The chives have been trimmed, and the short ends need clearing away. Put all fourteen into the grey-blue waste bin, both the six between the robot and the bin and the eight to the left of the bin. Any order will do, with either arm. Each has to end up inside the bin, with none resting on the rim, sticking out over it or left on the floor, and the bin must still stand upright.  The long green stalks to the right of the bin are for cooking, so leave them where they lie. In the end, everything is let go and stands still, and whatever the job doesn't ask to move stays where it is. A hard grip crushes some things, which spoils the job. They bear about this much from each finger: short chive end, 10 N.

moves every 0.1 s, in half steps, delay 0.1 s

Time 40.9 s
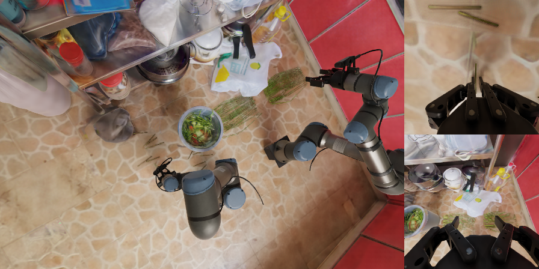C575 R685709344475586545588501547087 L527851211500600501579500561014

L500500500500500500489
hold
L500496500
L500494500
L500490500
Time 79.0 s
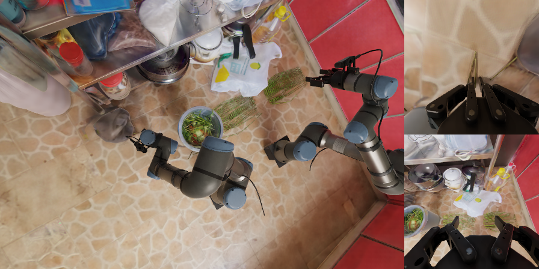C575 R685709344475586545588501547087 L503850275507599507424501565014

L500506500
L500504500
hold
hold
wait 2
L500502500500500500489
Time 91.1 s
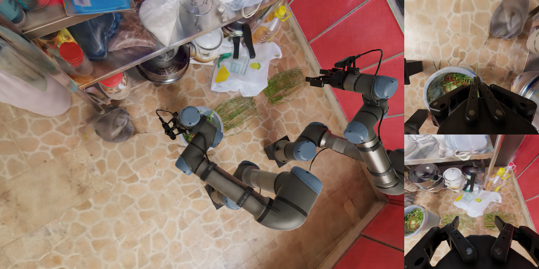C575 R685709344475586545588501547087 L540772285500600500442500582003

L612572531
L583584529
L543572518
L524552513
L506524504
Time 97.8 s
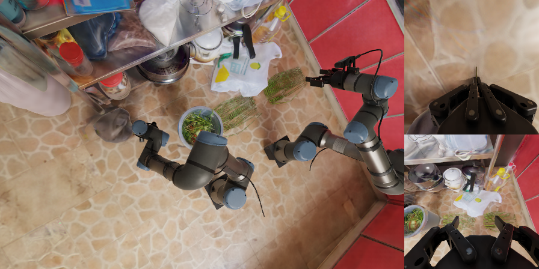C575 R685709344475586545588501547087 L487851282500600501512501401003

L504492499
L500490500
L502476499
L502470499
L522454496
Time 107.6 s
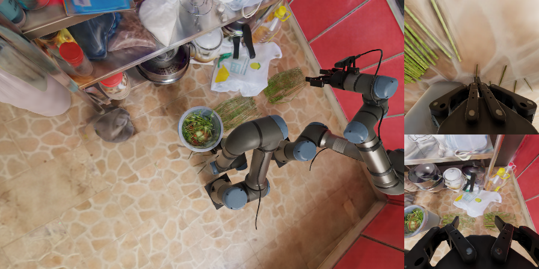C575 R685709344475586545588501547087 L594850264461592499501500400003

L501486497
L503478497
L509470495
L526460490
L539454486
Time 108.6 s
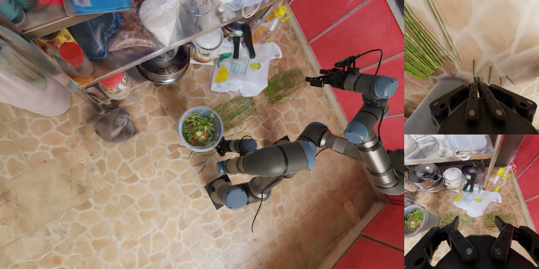C575 R685709344475586545588501547087 L603838260461592499501500400003

hold
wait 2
L500500500500500500514
L500500500500500500511
L496508501500500500511
L492514503
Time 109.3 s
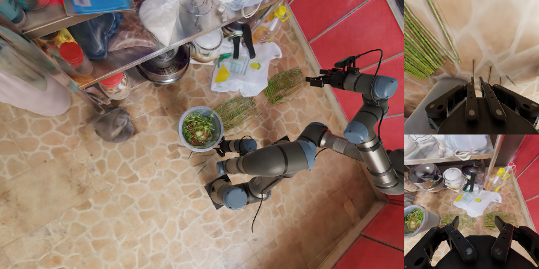C575 R685709344475586545588501547087 L603839260461592499501500400014

L489528504499500481500
L488534507501500461500
L487530505501500461500
L491522503502500478500
L496510501500500494500
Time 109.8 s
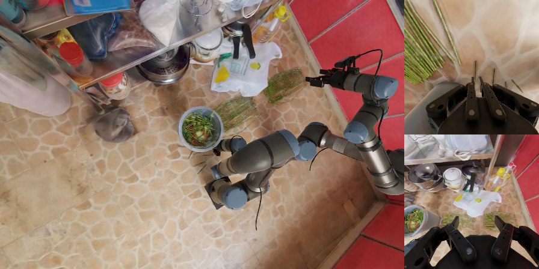C575 R685709344475586545588501547087 L600844262479598500501500400014

L500506500
hold
hold
hold
L497514499
L493526498
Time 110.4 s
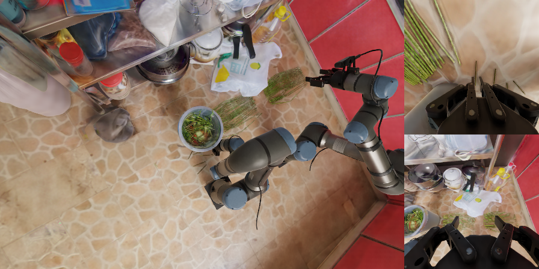C575 R685709344475586545588501547087 L600845262480598500501500400014

L493530498
L494524500
L498516501
L498512501
L500506500
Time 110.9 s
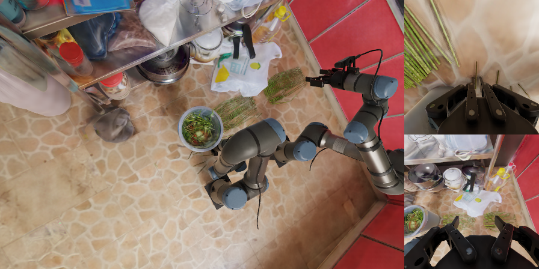C575 R685709344475586545588501547087 L599850262480598500501500400014

L500504500
hold
hold
hold
hold
L500502500500500500489
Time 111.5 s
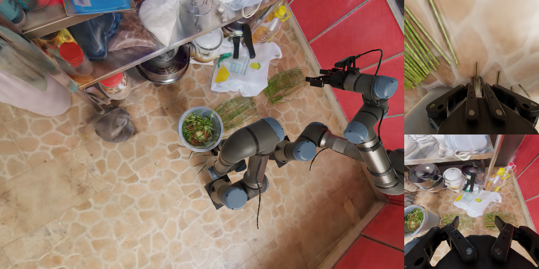C575 R685709344475586545588501547087 L599851262480598500501500400014

L500502500500500500489
L500502500500500500489
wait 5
L500496500
L500494500
L502482499
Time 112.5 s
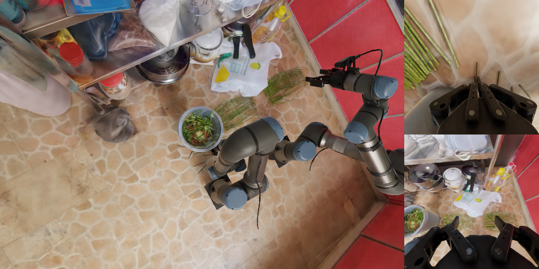C575 R685709344475586545588501547087 L599851262480598500501500400003

L503474497
L523458492
L541450485
L551450483
L545458483
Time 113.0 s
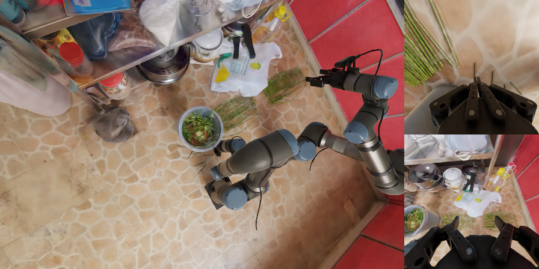C575 R685709344475586545588501547087 L605842260480598500501500400003

L526476490
L511488496
hold
hold
hold
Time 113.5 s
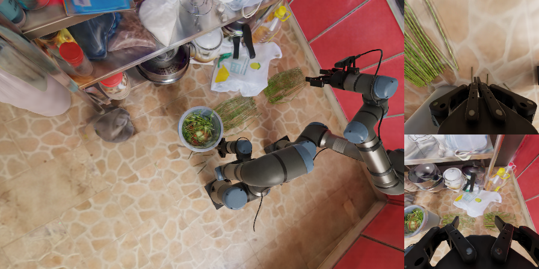C575 R685709344475586545588501547087 L608839258480598500501500400003

L500500500500500500514
L500500500500500500510
L500500500500500500510
hold
hold
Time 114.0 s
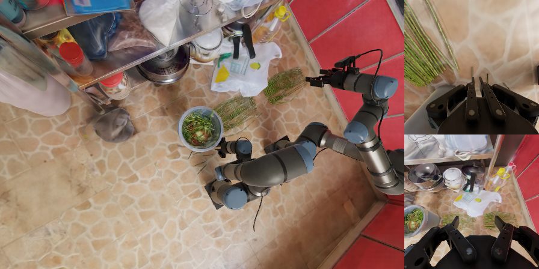C575 R685709344475586545588501547087 L608839258480598500501500400013

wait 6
L481514507
L464528513
L454536515
L460532513
L477520506
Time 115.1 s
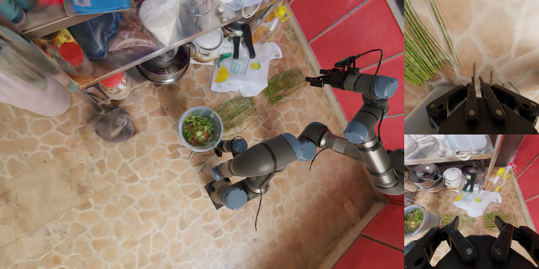C575 R685709344475586545588501547087 L603843260480598500501500400013

L491510503
hold
hold
hold
L500512500
L500524500
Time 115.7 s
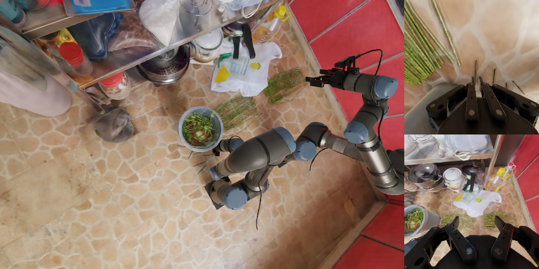C575 R685709344475586545588501547087 L600845261480598500501500400013

L498530501
L497526499
L497516499
L500512500
L500506500
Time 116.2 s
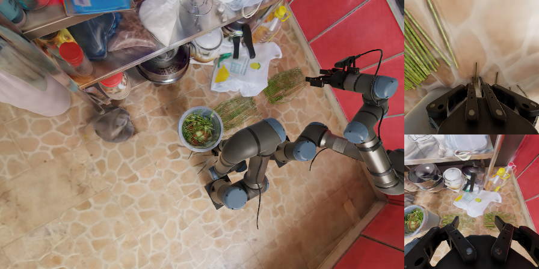C575 R685709344475586545588501547087 L600850261480598500501500400013

L500504500
hold
hold
hold
hold
L500502500500500500490
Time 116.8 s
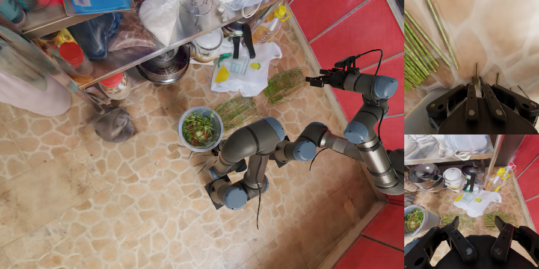C575 R685709344475586545588501547087 L600851261480598500501500400013

L500502500500500500490
L500502500500500500490
L500500500
L500500500
L501494497
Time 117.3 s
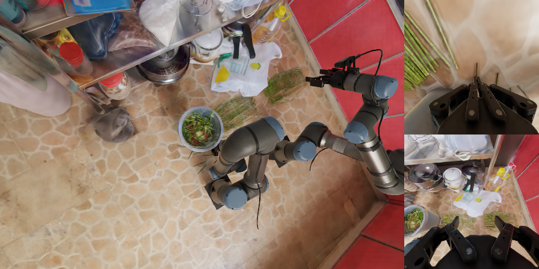C575 R685709344475586545588501547087 L600851261480598500501500400003

L510496498
L511496500
L509496501
hold
hold
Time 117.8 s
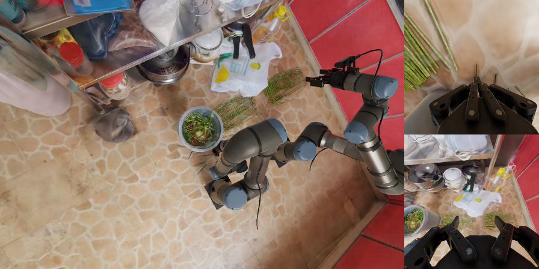C575 R685709344475586545588501547087 L602850260480598500501500400003

hold
hold
L498500501500500500516
L498500501500500500516
L500500500500500500515
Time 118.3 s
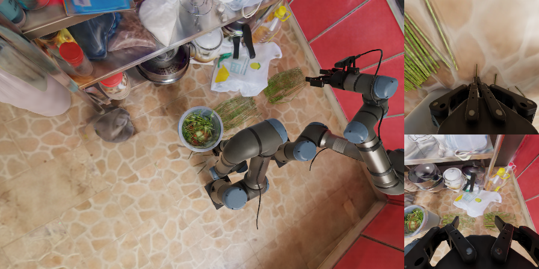C575 R685709344475586545588501547087 L602850260480598500501500400016

hold
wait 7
L498496501
L498492501
L496488500
L493490498
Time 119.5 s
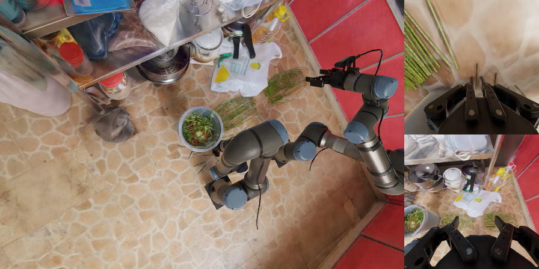C575 R685709344475586545588501547087 L601849261480598500501500400019

L495494498
hold
hold
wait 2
L500500500500500500494
L500500500500500500494
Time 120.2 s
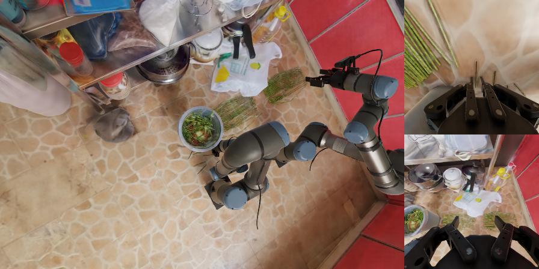C575 R685709344475586545588501547087 L601848260480598500501500400019

L498508501500500500494
L498516501
L498518501
L498512501
L498506501
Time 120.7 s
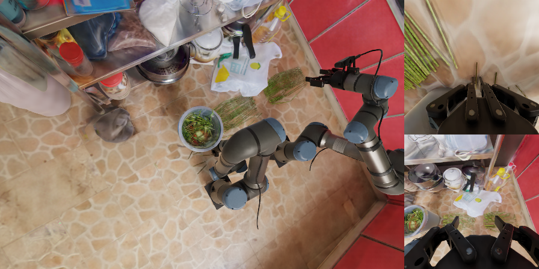C575 R685709344475586545588501547087 L600850260480598500501500400013

L498504501
hold
hold
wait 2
L500502500500500500490
L500502500500500500490
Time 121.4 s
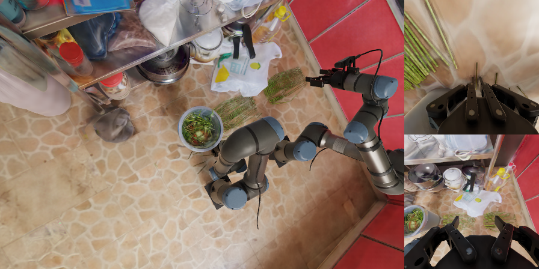C575 R685709344475586545588501547087 L600851260480598500501500400013

L500502500500500500490
hold
L500496500
L500490500
L500484500
L502480499
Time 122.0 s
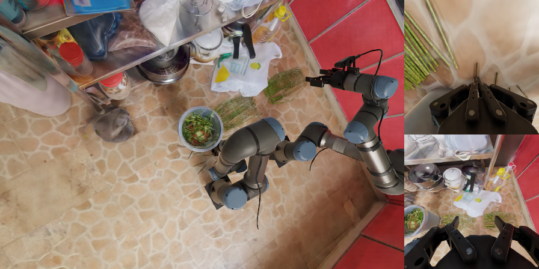C575 R685709344475586545588501547087 L600850261480598500501500400003

L506480498
L509478497
L509484495
L508488497
L503496497
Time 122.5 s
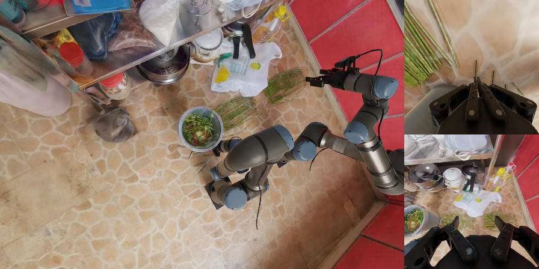C575 R685709344475586545588501547087 L602846260480598500501500400003

hold
hold
hold
hold
L500502500500500500514
L498506501500500500509
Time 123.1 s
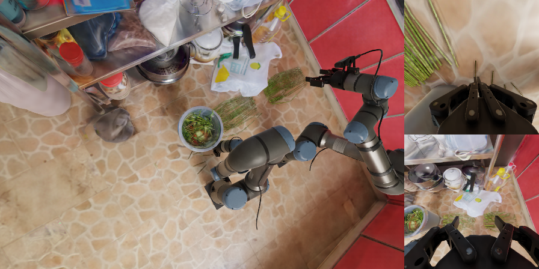C575 R685709344475586545588501547087 L602846260480598500501500400003

L496510501500500500509
L492514503
L495508504
L497504503
hold
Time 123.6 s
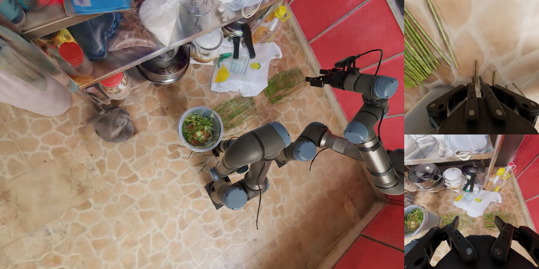C575 R685709344475586545588501547087 L601847260480598500501500400012

hold
hold
L502504499500500489507
L504506499501502478507
L504512499501502480507
L500516500501500491500
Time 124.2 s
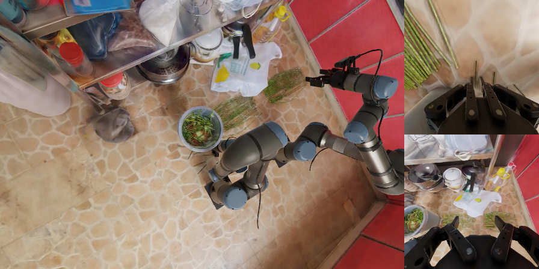C575 R685709344475586545588501547087 L601848260488599500501500400019

L500516500
L500512500
L500506500
L500504500
hold
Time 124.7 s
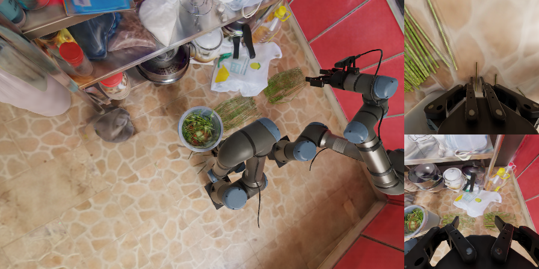C575 R685709344475586545588501547087 L601851260490599500501500400019

hold
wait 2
L500500500500500500493
L500500500500500500493
L500500500500500500493
hold
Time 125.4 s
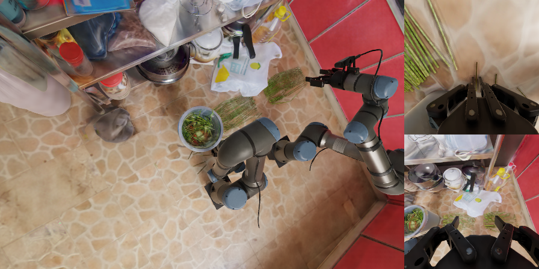C575 R685709344475586545588501547087 L601851260490599500501500400012

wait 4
L500500500500500500508
L500500500500500500508
L500500500500500500508
hold
hold
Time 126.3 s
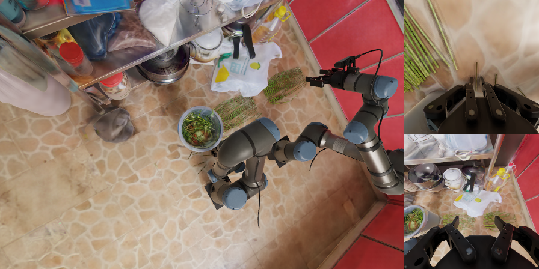C575 R685709344475586545588501547087 L601851260490599500501500400020

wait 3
L500502500500500500494
L500502500500500500494
L500502500500500500494
L500500500
L500500500
L501492497
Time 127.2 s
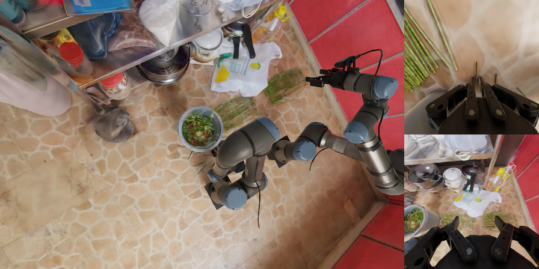C575 R685709344475586545588501547087 L601851260489599500501501400014

L501496497
L501496497
hold
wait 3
L501496502500500500509
L501492502500500500509
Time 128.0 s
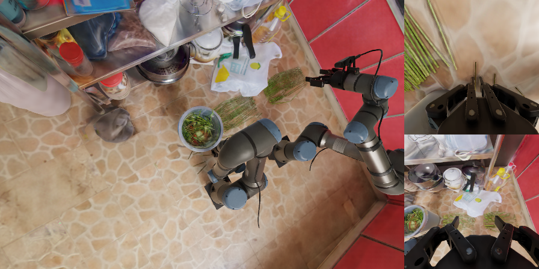C575 R685709344475586545588501547087 L601850260490599500501500400014

L501490502500500500509
L501492502
L500496500
hold
hold
